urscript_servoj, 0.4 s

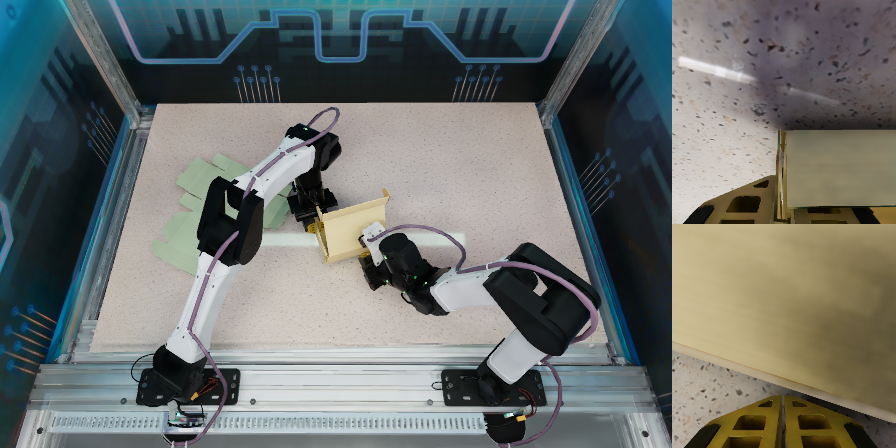R joints 43 93 27 27 6 4, 282 -59 26, 62 47 -63, 60 -80 0, 0. L joints -30 141 124 -85 13 -47, 351 57 34, -29 -9 -95, 32 -95 -1, 6. Camera -167 7 946, 50 0 -86, 0 -100 0
servoj([0.7533, 1.6199, 0.4625, 0.4780, 0.0988, 0.0698]) # right
rq_move(255) # right
servoj([-0.5245, 2.4637, 2.1681, -1.4811, 0.2273, -0.8258]) # left
rq_move(239) # left

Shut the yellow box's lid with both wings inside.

servoj([0.7468, 1.6205, 0.4889, 0.4903, 0.0832, 0.0507]) # right
servoj([-0.5245, 2.4657, 2.1682, -1.4811, 0.2246, -0.8271]) # left
rq_move(254) # left
